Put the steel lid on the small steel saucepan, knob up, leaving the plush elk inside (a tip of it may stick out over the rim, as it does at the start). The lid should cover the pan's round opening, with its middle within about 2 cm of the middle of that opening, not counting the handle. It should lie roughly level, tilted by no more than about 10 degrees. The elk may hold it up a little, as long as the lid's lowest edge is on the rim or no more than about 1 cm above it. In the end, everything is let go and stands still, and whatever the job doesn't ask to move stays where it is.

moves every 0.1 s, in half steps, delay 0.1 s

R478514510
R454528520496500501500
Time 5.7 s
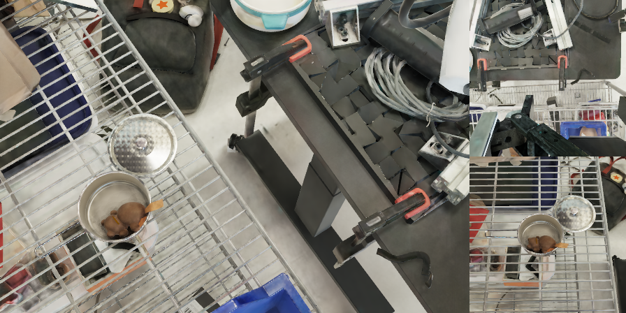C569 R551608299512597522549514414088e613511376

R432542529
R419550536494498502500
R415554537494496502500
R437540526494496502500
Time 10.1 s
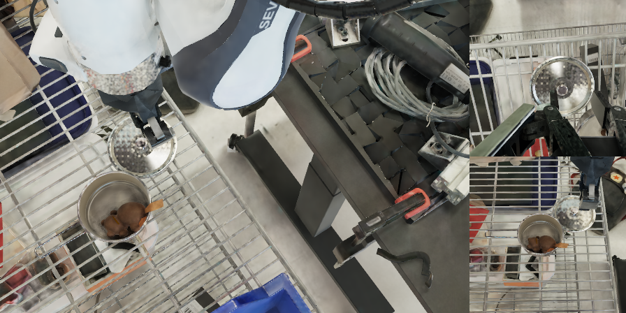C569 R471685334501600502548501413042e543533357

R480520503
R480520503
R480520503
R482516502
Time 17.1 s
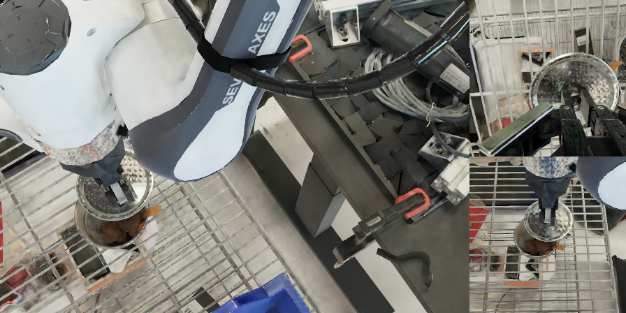C569 R461686315501600500549500413016e539541350

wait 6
R495508479
R492514458
R489526449
R484538446
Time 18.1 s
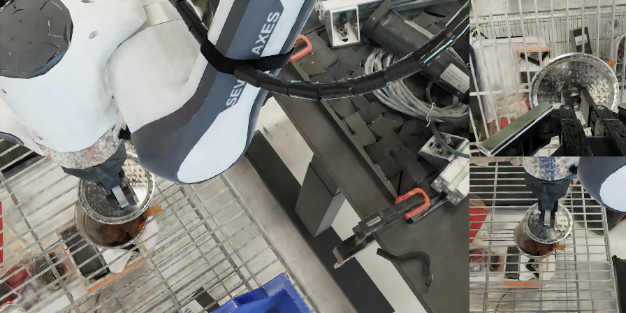C569 R462686313501600500549499413016e539541349

R482548460
R480554471
R478548484
R477540489
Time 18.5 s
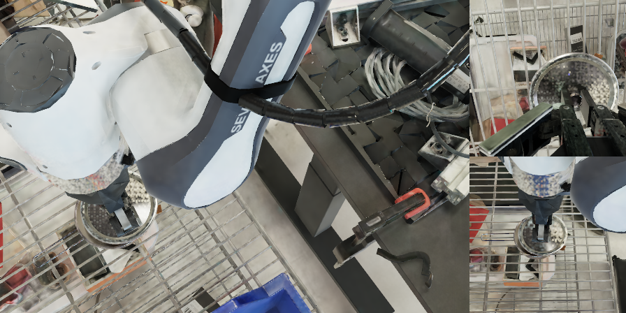C569 R462689308501600500549499413016e537543347

R478530491
R478524493
R479520494
R479520494
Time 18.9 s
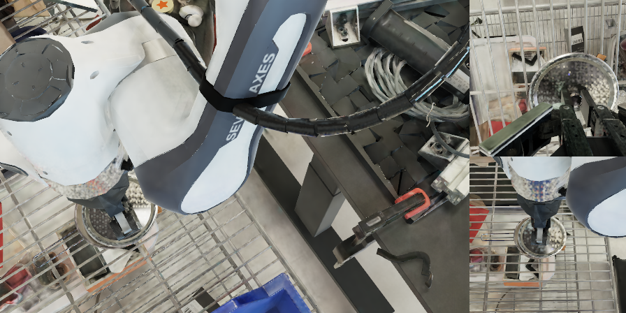C569 R462692308502600500549499413016e536545346

R479520494501498504526
R479518494501498504526
R479502494501500504526
R479484494501500504517
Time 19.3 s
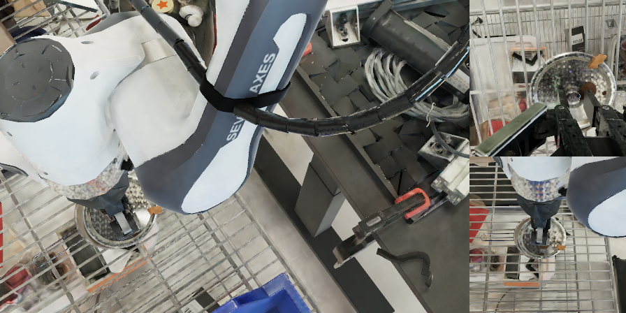C569 R462691308502600500549499413028e536545346

R484454495501500502509
R489426498
R496412501
R503408503
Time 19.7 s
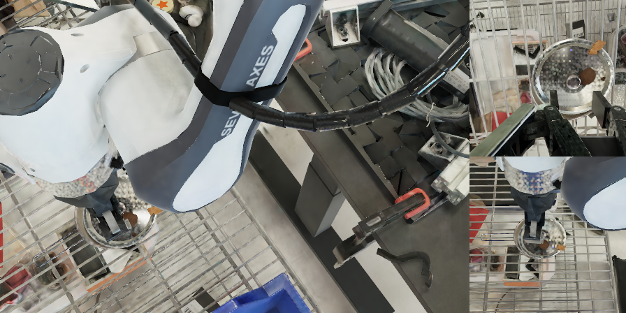C569 R459686307499600499549500413041e538543347

R510436505
R515464506
R519488506
R519500506
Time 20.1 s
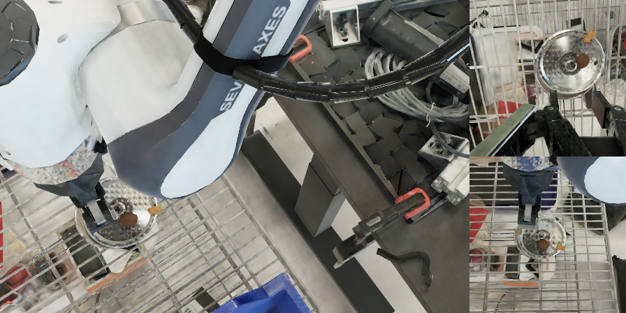C569 R457676307499600500549500413041e541538349

R516502505
R514500504
R511498502
R509496501
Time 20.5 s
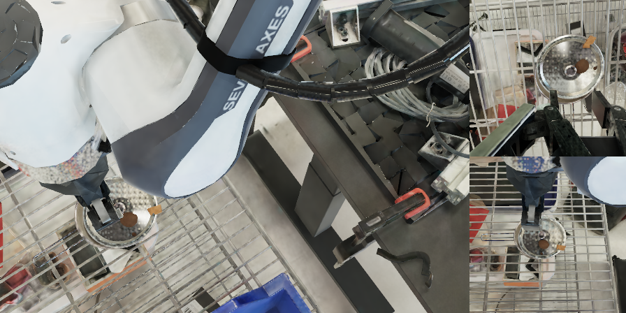C569 R459677307500600500549500413041e541538349

R506494500
R504494499
hold
hold
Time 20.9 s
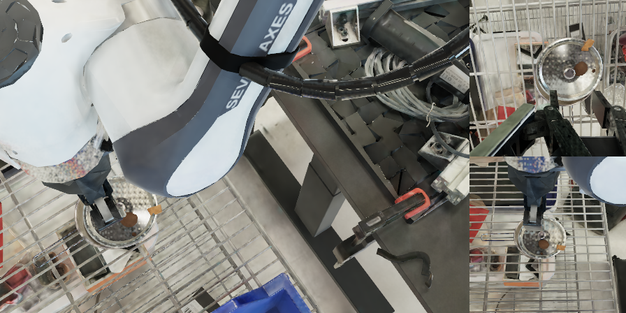C569 R460676307500600501550500413041e542538349

hold
hold
hold
hold
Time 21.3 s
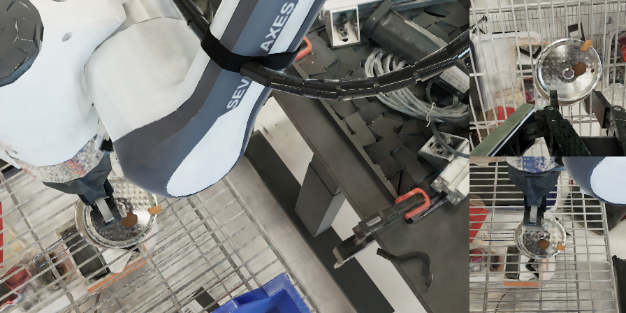C569 R460676307501600500549500413041e542537349

hold
hold
hold
hold
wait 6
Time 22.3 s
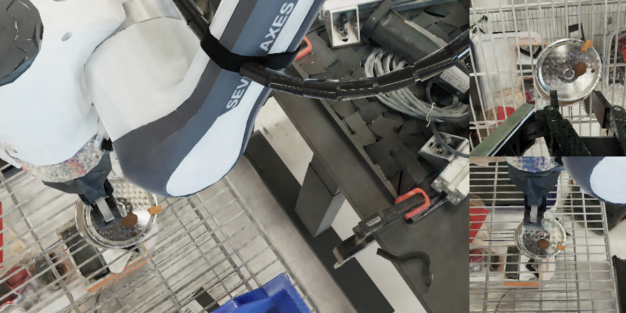C569 R460676307501600500549500413041e542537349

hold
hold
hold
hold
